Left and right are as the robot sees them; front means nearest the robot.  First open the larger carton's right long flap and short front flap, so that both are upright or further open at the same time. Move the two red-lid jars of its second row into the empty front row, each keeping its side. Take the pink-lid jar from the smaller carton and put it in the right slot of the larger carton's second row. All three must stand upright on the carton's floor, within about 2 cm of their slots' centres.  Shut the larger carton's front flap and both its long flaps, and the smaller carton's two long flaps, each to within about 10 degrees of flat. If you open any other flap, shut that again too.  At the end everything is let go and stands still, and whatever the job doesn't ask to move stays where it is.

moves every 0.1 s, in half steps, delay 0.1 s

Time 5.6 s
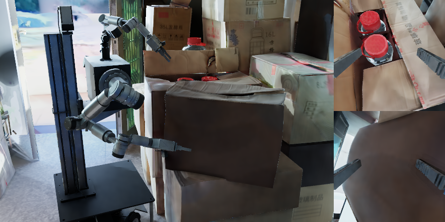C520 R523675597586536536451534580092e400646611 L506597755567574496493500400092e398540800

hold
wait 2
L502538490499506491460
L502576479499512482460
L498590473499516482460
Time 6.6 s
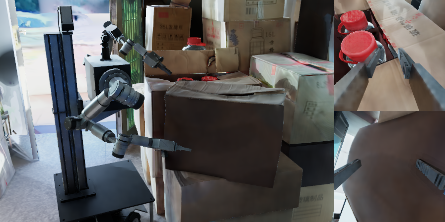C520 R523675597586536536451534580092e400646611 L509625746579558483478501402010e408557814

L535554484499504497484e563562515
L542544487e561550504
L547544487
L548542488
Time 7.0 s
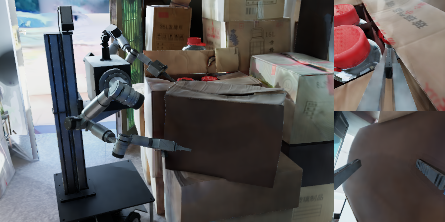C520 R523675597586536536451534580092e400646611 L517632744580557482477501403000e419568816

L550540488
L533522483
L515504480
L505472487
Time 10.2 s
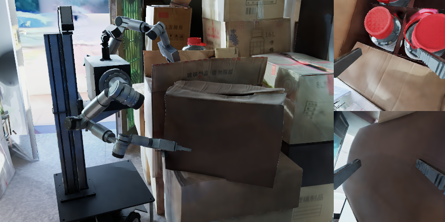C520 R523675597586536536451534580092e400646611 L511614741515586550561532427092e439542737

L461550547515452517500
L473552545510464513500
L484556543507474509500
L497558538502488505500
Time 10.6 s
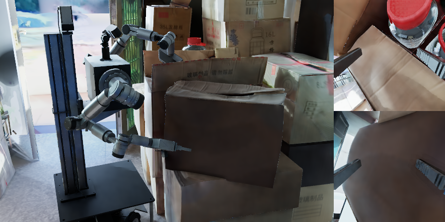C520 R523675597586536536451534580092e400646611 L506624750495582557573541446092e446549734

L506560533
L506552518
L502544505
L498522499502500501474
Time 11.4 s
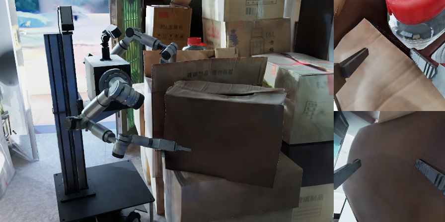C520 R523675597586536536451534580092e400646611 L506635753494582556574542447068e450553735

hold
hold
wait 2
L496500498502498501500
L490500498
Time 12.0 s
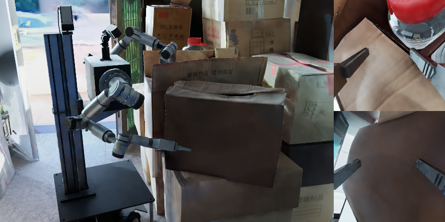C520 R523675597586536536451534580092e400646611 L506635753494582556574542448068e449552735

L494500500
hold
hold
hold
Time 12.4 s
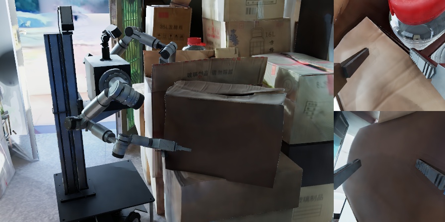C520 R523675597586536536451534580092e400646611 L506634753494582557575541448068e449552736

hold
L493478497492492503500
L487454495486484503500
L483444493484480502500
L479438493482478501500
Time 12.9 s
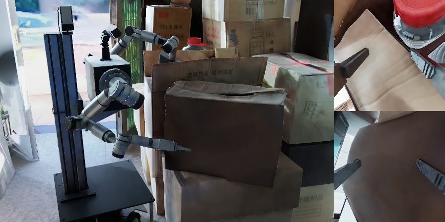C520 R523675597586536536451534580092e400646611 L504626752489587549581536454068e449550739

L470436494480474502500
L463432495478472502500e495488548
L452430500482478497500e470462561
L439428505485482494500
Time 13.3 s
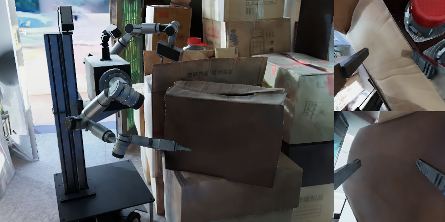C520 R523675597586536536451534580092e400646611 L494610751482593531590529466068e442543749

L430432508490486487500
L424440510492490482500
L417446511492490477500e386440587
L410458513493490475500e381458598
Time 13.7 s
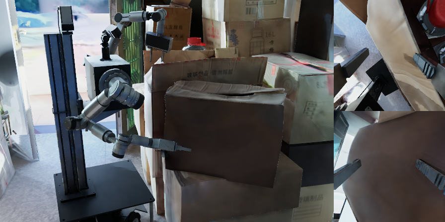C520 R523675597586536536451534580092e400646611 L479599753490597524595517472068e424533761

L410474515490488472500
L404490512490486472500
L409504510490488472500
L416508509492488473500e385522580
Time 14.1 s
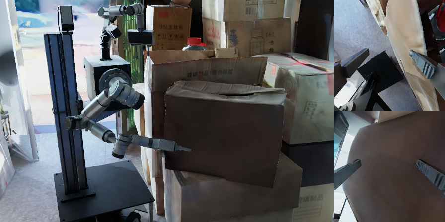C520 R523675597586536536451534580092e400646611 L458597756507598518598496481068e398529780

L428516507490490476500e405534578
L435526506491492479500
L439526505492490477500
L439528507492490477500
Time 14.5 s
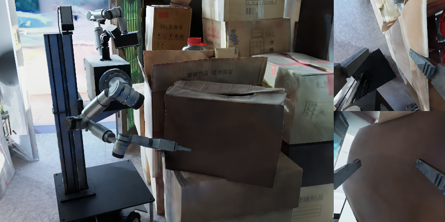C520 R523675597586536536451534580092e400646611 L443602757522597513597479491068e378534792

L467514501496494488500
L494500500e499510513
Le509506510
hold
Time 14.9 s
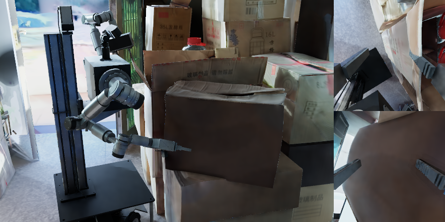C520 R523675597586536536451534580092e400646611 L439604757528595512596473493068e370539797

hold
hold
L483468495
L463436491
L483438489501508498525
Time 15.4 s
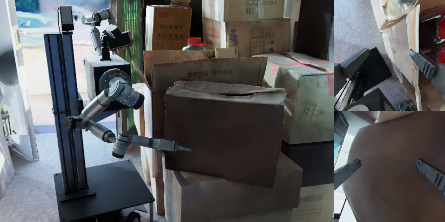C520 R523675597586536536451534580092e400646611 L435597756527596512596473494068e370538796

L509450489505516498525
L559472483510530498515
L603490480513542499500e591478494
L617498479513544499500e606482496
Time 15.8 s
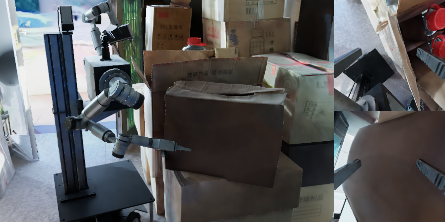C520 R523675597586536536451534580092e400646611 L450590752532594512590473466092e380535792

L618500477514546497500
L618500477514546497500
L619502480513546499500
L613506478514546497500
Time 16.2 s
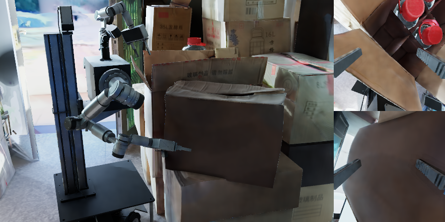C520 R523675597586536536451534580092e400646611 L475590748538592510571478434092e400533789

L612514475516544498500
L597528471513540499500
L582538469512538498500
L574546468512536498500
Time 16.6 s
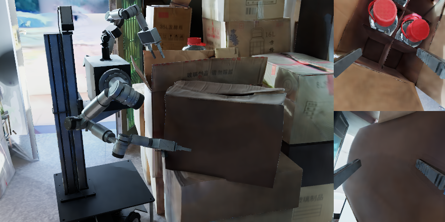C520 R523675597586536536451534580092e400646611 L494594742542590507550484415092e414535786

L568554466511536500500
L564558466511536500500
L567560465512534498500
L567560465512534498500
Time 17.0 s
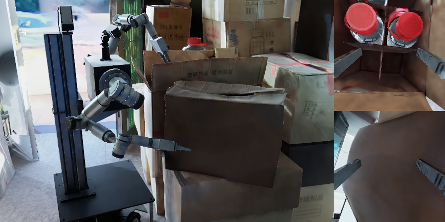C520 R523675597586536536451534580092e400646611 L509606735545589503524492403092e427541784

L565560464509536499500
L565560464509536499500
L563562463512534498500e554534475
L534536480507518499500e527516483
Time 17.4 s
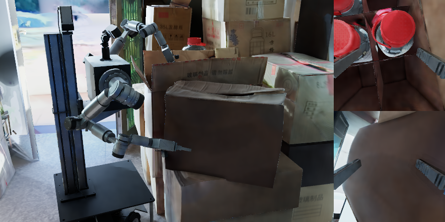C520 R523675597586536536451534580092e400646611 L524620726546589498496500400092e438547780

L506510496
hold
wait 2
L512530503499522502500
L524558505499544502500
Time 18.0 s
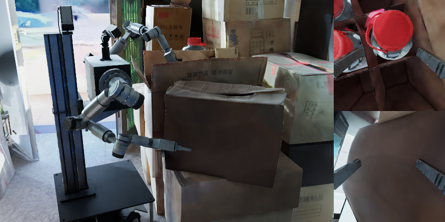C520 R523675597586536536451534580092e400646611 L526624727545589493483501401092e443553782

L525568508499542502500
L523568507499536502500
L521560502497518501500
L517554496
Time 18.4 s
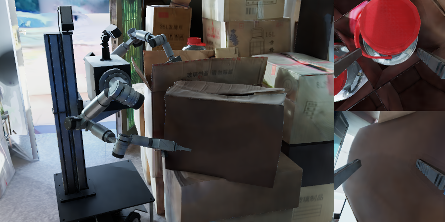C520 R523675597586536536451534580092e400646611 L531638728542589483463500407092e447562788

L516538492
L516526492
L516520493
L514514493
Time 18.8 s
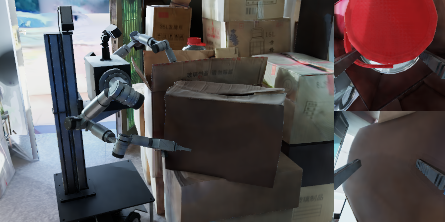C520 R523675597586536536451534580092e400646611 L534643726542589483462500407092e450566787

L508508497
hold
hold
hold
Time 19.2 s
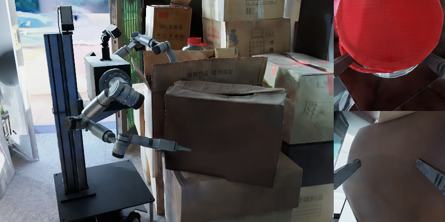C520 R523675597586536536451534580092e400646611 L535643725542589483462500407093e451567786

L503502499
L503506499
L500504500
hold
hold
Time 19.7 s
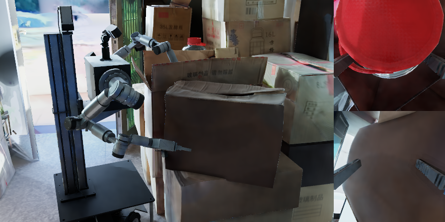C520 R523675597586536536451534580092e400646611 L535644725542589483463500407093e451567786

hold
L503502499500502500460
L503502499500502500460
L500500500500500500460
hold
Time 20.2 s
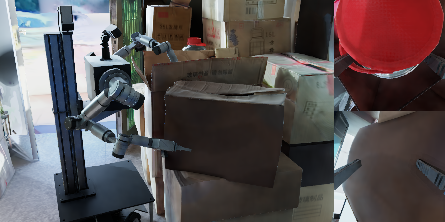C520 R523675597586536536451534580092e400646611 L536643725542589482462500407093e451567786

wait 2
L500484500503500499490
L500464500
L500446500501500498490
L504428502498500495490
